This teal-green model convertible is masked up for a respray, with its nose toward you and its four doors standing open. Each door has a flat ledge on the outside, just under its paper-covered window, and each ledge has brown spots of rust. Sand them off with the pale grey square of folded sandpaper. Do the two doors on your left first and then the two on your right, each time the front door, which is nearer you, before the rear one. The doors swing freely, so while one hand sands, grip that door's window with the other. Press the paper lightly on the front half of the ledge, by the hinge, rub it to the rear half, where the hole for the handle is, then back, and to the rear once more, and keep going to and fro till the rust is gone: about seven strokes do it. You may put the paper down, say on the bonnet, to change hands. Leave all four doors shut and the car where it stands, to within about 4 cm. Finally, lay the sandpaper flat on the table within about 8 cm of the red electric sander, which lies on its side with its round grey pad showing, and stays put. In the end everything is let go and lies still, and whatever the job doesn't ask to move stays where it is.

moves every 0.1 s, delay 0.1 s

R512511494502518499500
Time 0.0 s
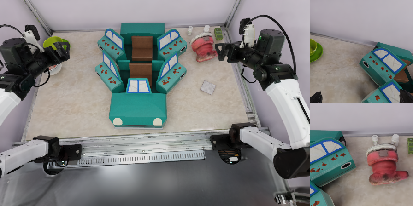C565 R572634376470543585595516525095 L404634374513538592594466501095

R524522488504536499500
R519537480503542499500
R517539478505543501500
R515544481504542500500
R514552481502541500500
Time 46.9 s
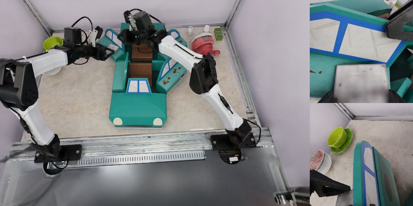C565 R455661415420542543560558555015 L441674404566553553572477434069

L493534464522547525490
L493528476518534522490
L494521490514520517490
L483519509500492509490
L470521524489470504490
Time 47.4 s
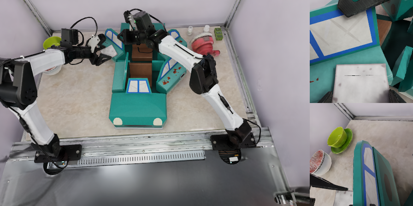C565 R455661415420542543560558555015 L439676402570554547549512414069

L458522532478449495490
L447522541473433489490
L447519540474433488490
L441522539476435489490
L446505509497467500490
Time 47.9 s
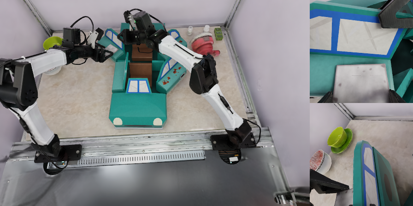C565 R455661415420542543560558555015 L441674405564554555575475438069

L451487478517497510490
L456489472518505514490
L470486482513506511490
L491481500511505506490
L500486502508505503490
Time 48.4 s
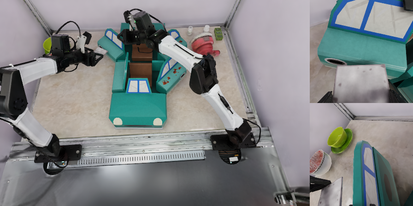C565 R455661415420542543559558555015 L427674399555554564580487442069

L500487502506504502490
L500487502506503501490
L500487502505502501490
L500488502504501500490
L500488502503500500490
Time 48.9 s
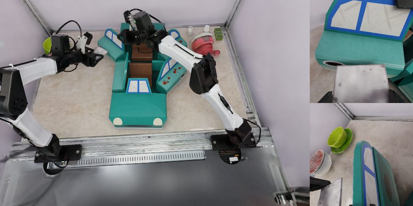C565 R455661415420542543559558555015 L428673399556553563578490439069

L500490502
L500493503
L500496503
L500498503
L500499502
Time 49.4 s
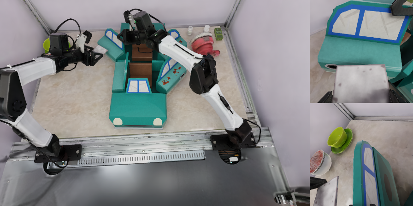C565 R455661415420542543559558555015 L428671399556552564578492438069

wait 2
L499502501
L499502500
L499502500
L499502500
L499503500
L499502500
R514508499492510493500 L499502500
R528516498483521486500 L499502500
R539515493477532485500 L500502500
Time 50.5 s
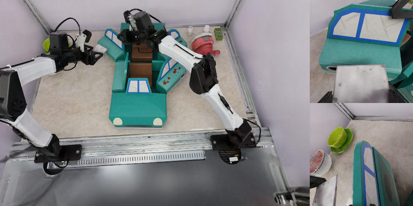C565 R455661415421543544561558554015 L428670400556551565578492438069

R548514488472542484500
R546508484473545490500
R545501480475547494500
R537496476482538498500 L500494473502510501490
R528491474490530501500 L501487446503521502490
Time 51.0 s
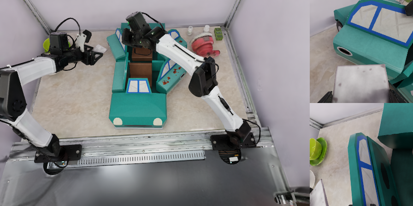C565 R463661410447560560580558513015 L428671399557552564578492438069

R523495473493518500500 L499481427504527502490
R518499473494508497500 L498477419505528502490
R511499482496503497500 L503484422506527502490
R509499488497501497500 L508497422503525502490
R508497492497500496514 L516509423501524502490
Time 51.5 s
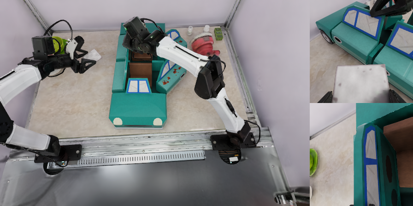C565 R467661405455563564581559499014 L427659376570548553560502420069

R508495497497500496506 L520513425501523502490
R510450492505498502520 L525515425501523502490
R516407492514498508512 L530515424501524502490
R519411471523489506510 L531515425501523503490
R525418451531481502500 L529516427501522503490
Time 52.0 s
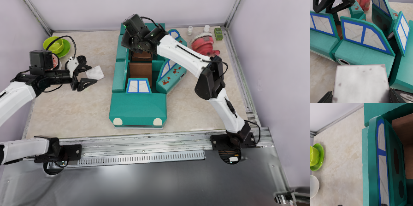C565 R466653401448560561577563503036 L435659351579548538539509408069

R531442434532475495500 L530515435502520502490
R530463436532473492500 L531515443503518502490
R530488448530474488515 L539517457503514502490
R533511454528475484515 L546518470503510501490
R533516457528475482521 L556516484504507499490
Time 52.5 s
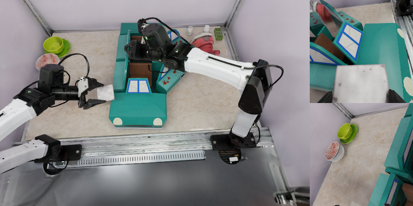C565 R475640371427545552568555548050 L451660330586548520514516402069

R533511455528475484513 L563513494504505498490
R533504454529475486520 L564514500504505498490
R533503454529474486513 L563512502504505498490
R532505455529475486520 L553506504505504496490
R532510456528475486513 L545505504505503495490
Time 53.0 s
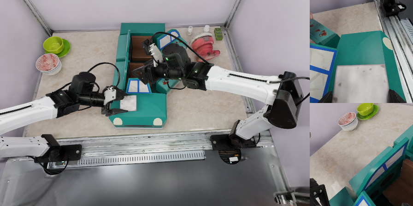C565 R485642350416541536550530581079 L474668325586550509501516401069

R528518457528475486516 L526514500503502497490
R525524459528476487508 L512524497501501499490
R518533463528476488505 L502529495499501501490
R514541465528477488500 L496536492498501504490
R512558469522480485500 L495533491497501504490
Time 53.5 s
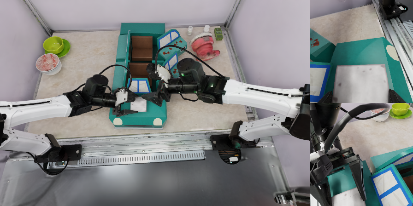C565 R490648331410540517519502598094 L480674326587549508500517401069

R511570470517482482500 L496524492498501503490
R511555484512489485500 L498514494499501501527
R510539497509496489500 L498511494500501501527
R509525508507501492500 L498512494499501501522
R510520511506503493500 L497512494
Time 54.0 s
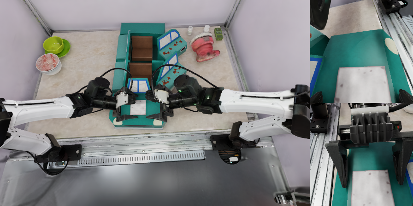C565 R491660321411546505500490599094 L479677325586550508499516401094

R510521511505503492500 L498512494
R511522511504503492500 L498508496
R510521510503504492500 L495495497
R509518508502503493500 L490481497498500503500
R507512507501503495500 L479468498498500503500
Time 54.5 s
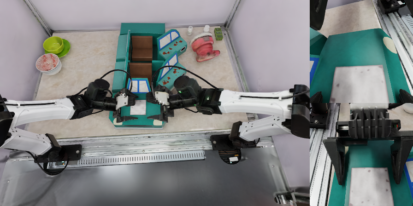C565 R492663321413549506499486599094 L479677324586550507499516401094

R504506505500502497500 L470455501
R502503502 L459444506
L450442508
L461460502499504500500
L477478493498505501500
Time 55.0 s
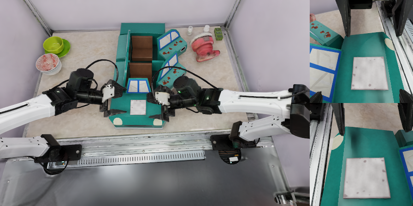C565 R494665323415551508501485599094 L465660328586550513505517402094

R499498499 L492493488497507501500
R499498500 L497495489498506501500
L499491493500505499500
L499490495500504499500
L500489498501503498500
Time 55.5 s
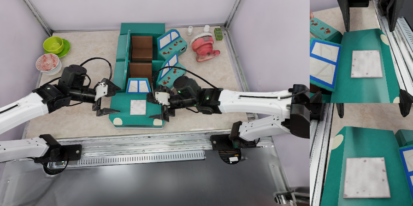C565 R494665323415551508501485599094 L463661325585553507500513401094

L501489500501502498500
L500493500
L499496501
L499498501
L499498502
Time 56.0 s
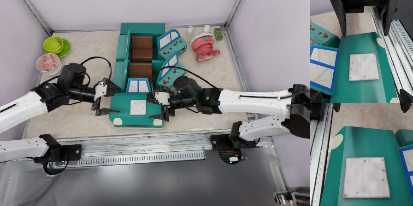C565 R494665323415552508501485599094 L463659324585552504497513401094

L499498502
L500499502
hold
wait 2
R480490506502501505500
R461481512503503509500
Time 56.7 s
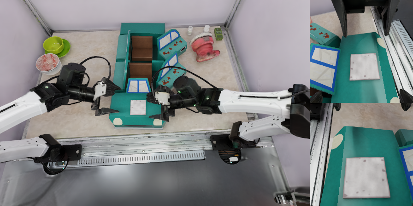C565 R493666323415552508501485599094 L463659325586552505497514401094

R454486513503502509500
R457491509503501508500
R474502502502499506500
R485510499502498504500
R496519497500499501500
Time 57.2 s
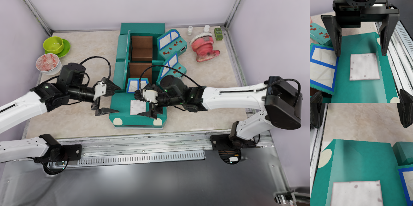C565 R481669327414549510503485599094 L463659325586552505497514401094

R503529496499499498500
R506526495499500497500
R505518496
R502505496
R500500497
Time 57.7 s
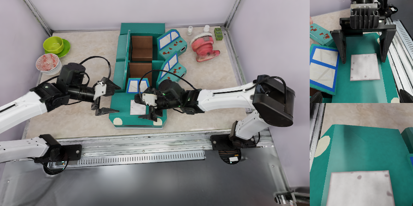C565 R482676327415552509502486599094 L463658325586551505497514401094

R501501497
R501501497
R501502497
R501500497
R500499497
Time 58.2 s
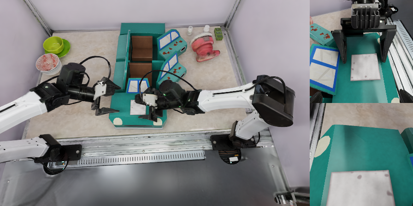C565 R482676326415551509502486599094 L463658325586551505498514401094

R500499498
R500498499
R500498500
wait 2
R500503501
R500507501
R500507501500500500493
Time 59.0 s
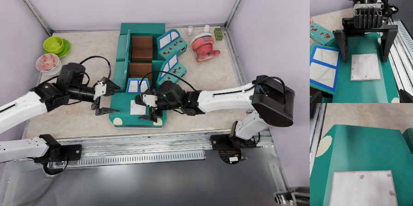C565 R482676326414551509502485599094 L463658325586551506498514401094

R500506501500500500493
R499506502500500499495
R500506502
R500507501
R500507501
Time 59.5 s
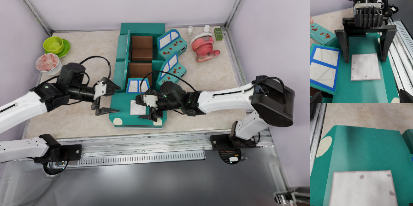C565 R482676326414550510502485599088 L463658325586551506498514401094

R500506501499500499469
R500505501499500499469
R501505501499500499481
R501504500499500498489
R501504500499500498489
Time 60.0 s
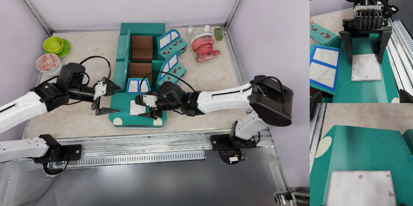C565 R481677326414550509502485599069 L463658325586551506498514401094

R501505499499500498489
R505479499 L518487524495487498493
R509454498499499499490 L536473548489474496493
R523448500499503500490 L550466561486469496486
R535443503499507503490 L554465561486468496490
R553456508498514505490 L551469557486469497485
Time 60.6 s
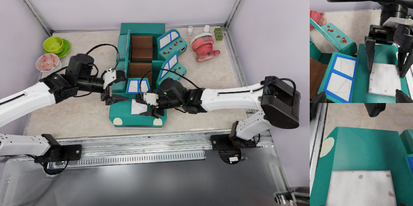C565 R486668326415552510503486599069 L476651340584551519520504402079

R567476510496520503490 L549473555485470498491
R577494513494523502490 L549475555485471498486
R578497517494524503490 L548480554485471498491
R573495528495527507490 L547494552485471499492
R570494536496530509490 L547505551485471499500
